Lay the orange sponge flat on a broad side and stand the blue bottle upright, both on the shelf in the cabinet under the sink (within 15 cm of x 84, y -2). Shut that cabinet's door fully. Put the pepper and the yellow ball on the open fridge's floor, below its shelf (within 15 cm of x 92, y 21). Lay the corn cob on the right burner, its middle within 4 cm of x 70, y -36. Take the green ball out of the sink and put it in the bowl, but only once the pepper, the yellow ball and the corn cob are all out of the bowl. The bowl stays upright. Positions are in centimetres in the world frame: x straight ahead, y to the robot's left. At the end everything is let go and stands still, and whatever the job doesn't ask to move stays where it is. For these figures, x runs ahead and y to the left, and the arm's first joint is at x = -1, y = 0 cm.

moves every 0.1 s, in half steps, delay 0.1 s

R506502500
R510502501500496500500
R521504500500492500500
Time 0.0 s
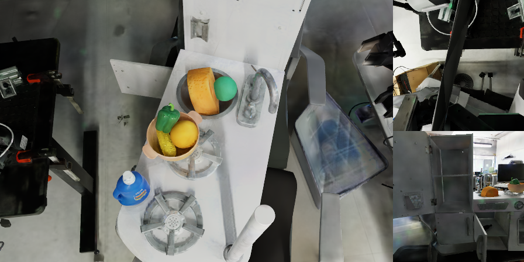C563 R394625382488597477494522597084e285545374

R533506499501488498500
R554508498500478497500
R575510495500472497500
R593512492500464497500
R606514493500460497500
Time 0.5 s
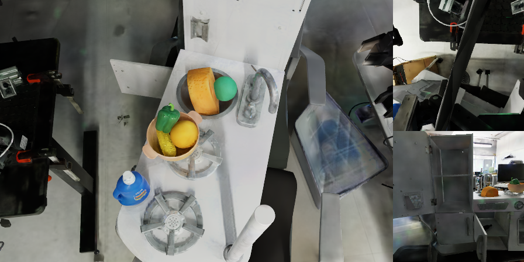C563 R401628383493597477483522596084e290544374

R597512493501464498500
R600512493501462498500
R603512496500460497500
R596508495500464497500
R599510495500462497500
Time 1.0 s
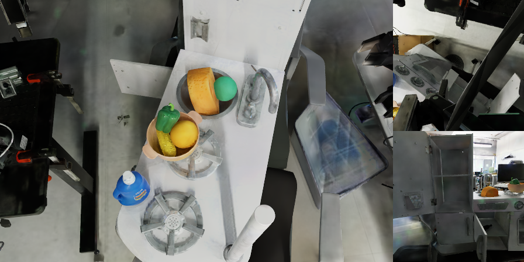C563 R417632382500597477462521590084e301543374

R603510496500460497500
R596508495500462497500
R600510496500462497500
R606512495500458497500
R596510495498462496500
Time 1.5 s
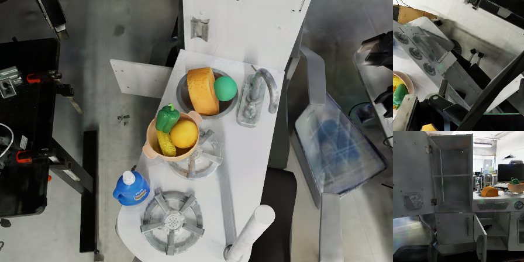C563 R432635382506598479443521580084e312543374

R602512494498462496500
R605512494498460496500
R597510493498464496500
R603512493498462496500
R607514494498460496500
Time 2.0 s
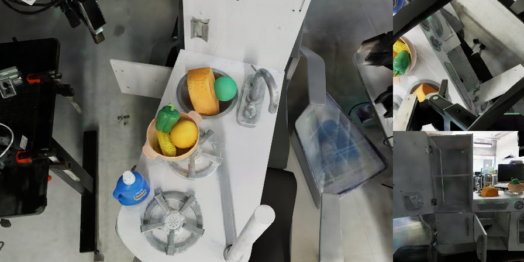C563 R447639382513598482427522565084e323544375

R600512493498462496500
R603516493501462496500
R607520494501460496500
R599518495503464497500
R602522497503462497500
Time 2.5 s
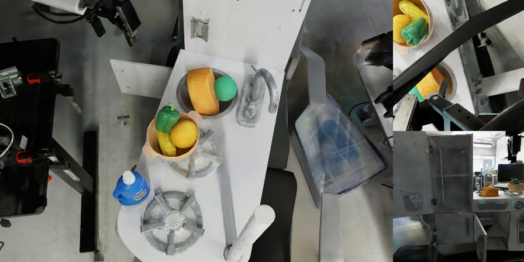C563 R462643381519597485415524546084e335548375

R607526501504460495500
R601524501504464495500
R601530504505464497500
R603536506505462497500
R596532508507464495500
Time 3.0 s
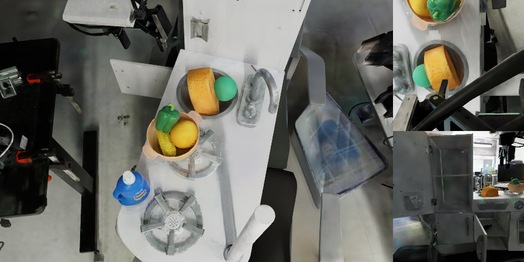C563 R476649381522597490407524526084e346553374

R593538508507464495500
R586538507507466495500
R579534509507468495500
R564524507505476497500
R559518508504480495500
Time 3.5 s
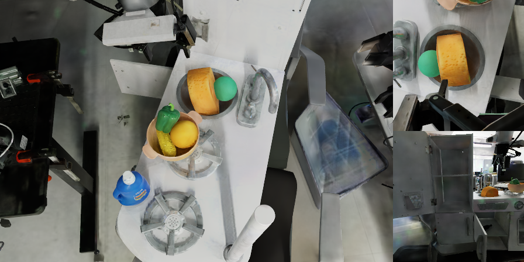C563 R487657381525597495404525508084e357560373

R552512507504482495500
R548508509505484494500
R542508506505486497500
R539506504505488497500
R533502504505490497500
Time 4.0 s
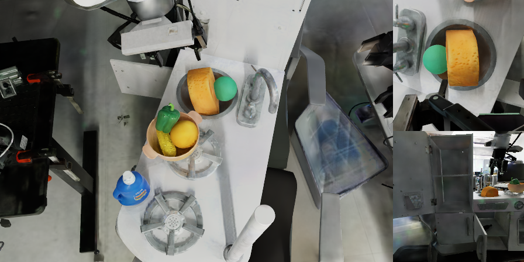C563 R492660382526597497403526500084e361564372

R532502506505490497500
R532502506505490497500
R532504506505490497500
R529502503505492497500
R526498504505494497500
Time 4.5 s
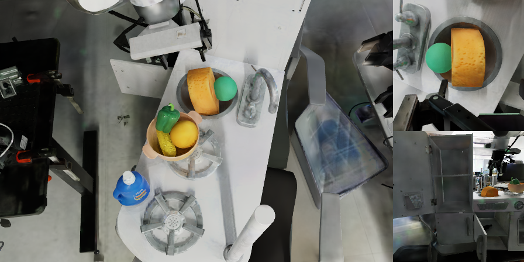C563 R495662382526597499404526495084e363566371

R520496504505496497500
R519492506505498497500
R517492504505498497500
R517492504505498497500
R514494502
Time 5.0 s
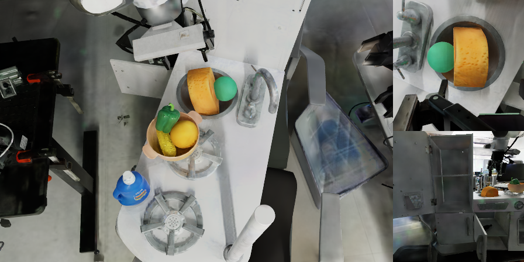C563 R496662382527596500404527495084e364567371

R510498501
R506500502
hold
hold
hold
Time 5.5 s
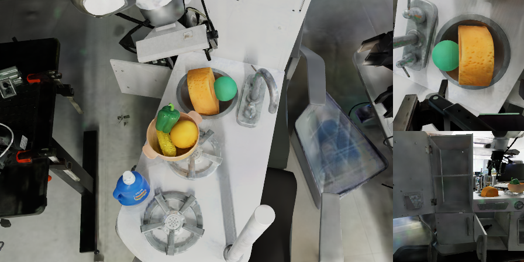C563 R498662383527596502404528495084e365568370

hold
hold
hold
R504528498500500500487
R510556498500500500487
R516580500500500500489
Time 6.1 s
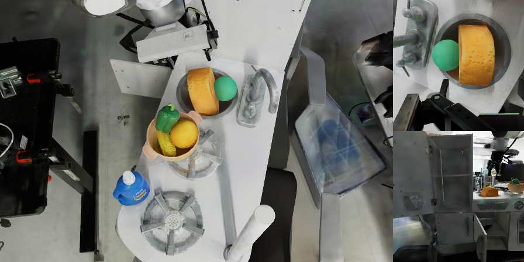C563 R498663383528596502404528495072e366569370

R520590498
R519582496
R518554494
R518540491
R518530491
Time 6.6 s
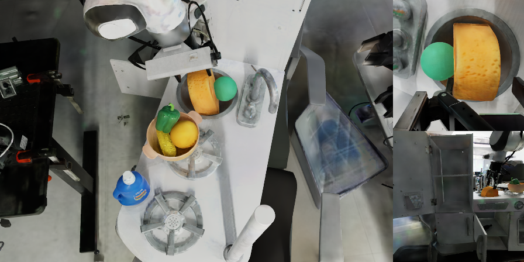C563 R500677384527596504404527495071e371575370

R516526490
R513526490493500499500
R513524490493500499500
R511520491493500499500
R512518492493500499500
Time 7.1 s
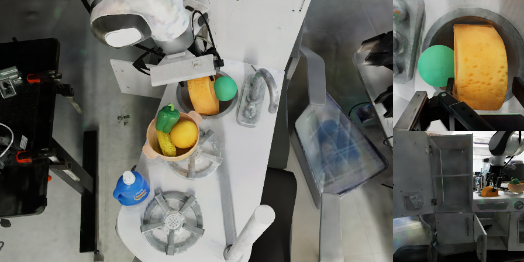C563 R502682384527596504404527496071e373578370

R512518492493500499500
R512520492493500499500
R509516492493500499500
R506510492491498498500
R506504492491498498460
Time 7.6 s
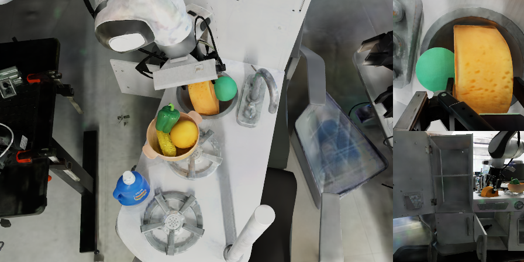C563 R503685384527596505404527496071e375580370

R505502491491498498460
R504500493493500499460
R502502491493500499460
R502502494493500499460
R500504494494500500460
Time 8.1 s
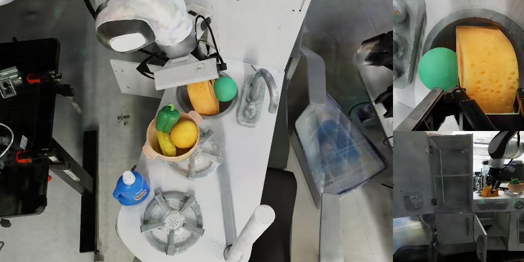C563 R503684384528596503404528494045e375581370

R500504494497502500460
R500504494500504500460
R498502496
hold
hold
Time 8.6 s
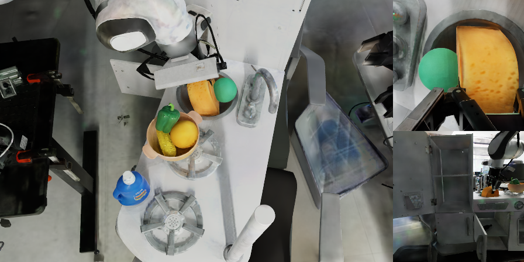C563 R503685383528596501404528495045e375581371

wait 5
R496486502
R493472502
R485442506
R476412506
R456378512500502500490
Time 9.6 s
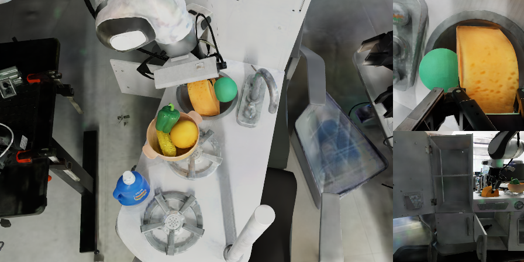C563 R504681383529596501404529495045e373578371

R430358517499504502490
R400386525498514499490
R378422530497524497490
R370460529495528496490
R369484528496532492490
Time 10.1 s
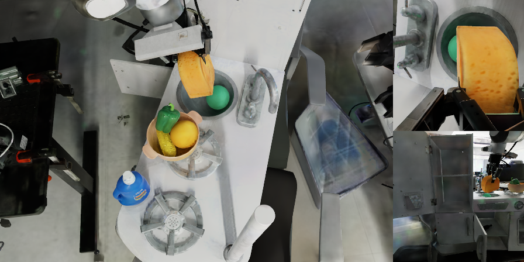C563 R495664387533595498406533505045e363566373

R370494524496534489490
R378494517496532489490
R377494519496532486490
R377492519497534485490
R384492520497532485490
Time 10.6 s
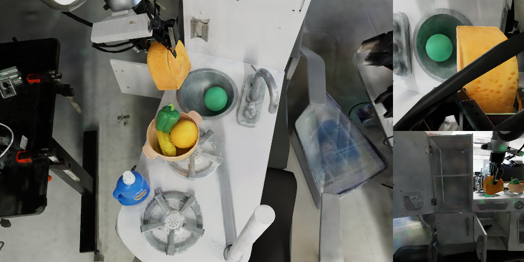C563 R478666393538591487411540523045e351557378

R387504519497530485490
R392516519497528482490
R396528517497528479490
R415548514498520477490
R432562513497512476490
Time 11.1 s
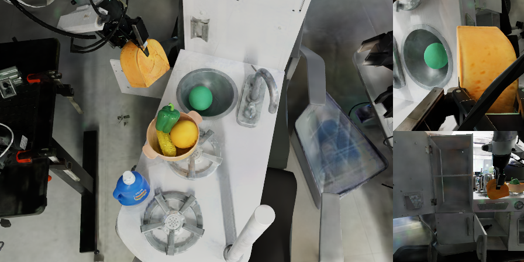C563 R464671397545586477421551535045e344552382

R448572509495506478490
R466554503497504485490
R485562503497500485490
R502568501496496483490
R510580501493492481490
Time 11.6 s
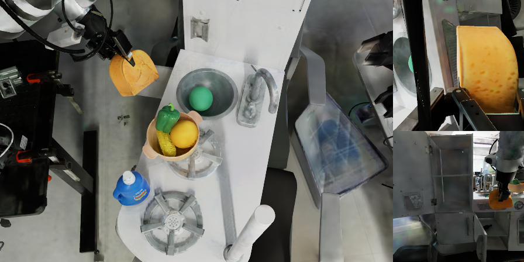C563 R455685398556578473429562534045e346555388

R516564503494492485490
R525568508496490486490
R529570509494488485490
R532580509493486481490
R529564509494490485490
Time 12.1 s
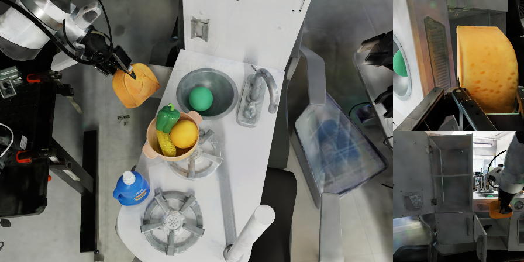C563 R455698398563573474432568528045e353561393

R531568513496488483490
R534570516496484483490
R535578511496480481490
R532562509497486485490
R538566508497486485490
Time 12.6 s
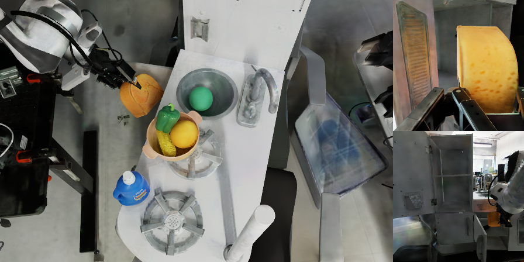C563 R456713399571567478435574519045e362570398

R548566509499486483490
R555574510498482480490
R546558507499488486490
R560556503500490487490
R577548502500494487490
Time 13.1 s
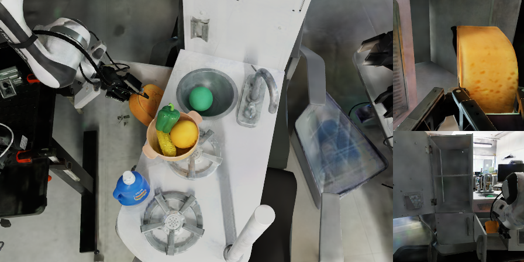C563 R461728399577562484439579511045e371582399

R594546501500494484490
R579534499500496487490
R584532497500498484490
R592528497501500480490
R602524497501500477490
